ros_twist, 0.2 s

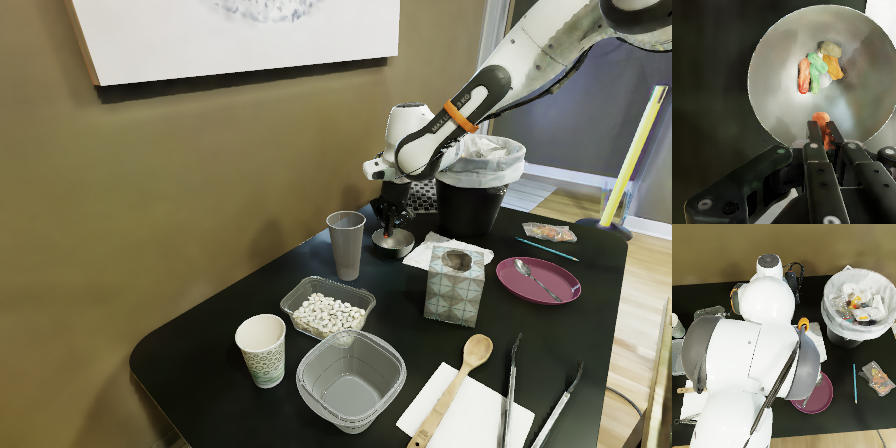R 697 -82 95, 13 0 -99, -99 -8 -13, 9. Camera 214 600 562, 63 -62 -47, -72 -70 -4

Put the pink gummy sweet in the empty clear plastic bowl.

twist: {linear: {x: -0.001, y: 0.001, z: 0.003}, angular: {x: 0.00, y: 0.00, z: 0.00}}
gripper: {position: 0.000}
